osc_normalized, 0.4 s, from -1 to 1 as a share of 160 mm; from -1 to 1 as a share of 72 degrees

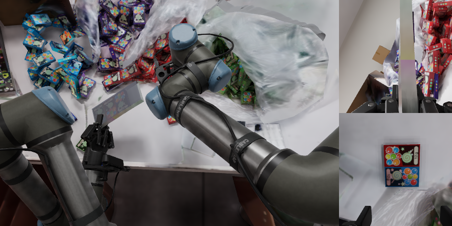R 582 -53 127, 1 -8 -100, 96 29 -2, 88. L 489 237 132, 99 -12 9, 1 -49 -87, 23. Camera 81 22 1023, 43 -1 -90, -2 -100 0

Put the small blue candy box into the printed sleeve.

[-0.001, -0.015, -0.288, 0.042, 0.004, -0.006, -1.00, 0.000, 0.000, 0.000, 0.000, 0.000, 0.000, 1.00]
